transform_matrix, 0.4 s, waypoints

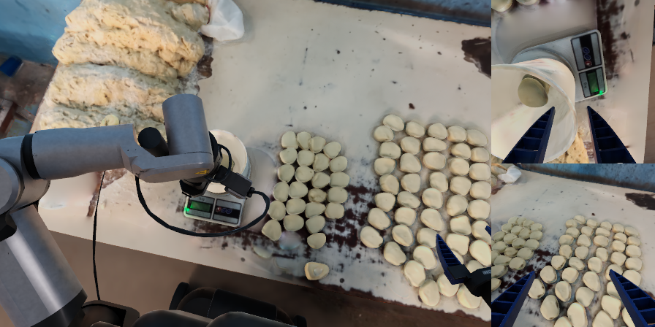R 341 -408 212, 76 32 -57, 39 -92 0, 102. L 347 153 143, -1 1 -100, -98 17 1, 44. Camera 191 19 892, 28 7 -96, 24 -97 0
right matrix: 0.524 0.386 0.759 0.341 0.222 -0.922 0.316 -0.408 0.822 0.003 -0.569 0.212; gripper: 0.102
left matrix: -0.173 -0.985 -0.008 0.347 -0.985 0.173 0.007 0.153 -0.006 0.009 -1.000 0.143; gripper: 0.044

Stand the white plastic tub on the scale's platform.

left matrix: -0.172 -0.985 0.002 0.336 -0.985 0.172 -0.001 0.152 0.000 -0.002 -1.000 0.224; gripper: 0.062
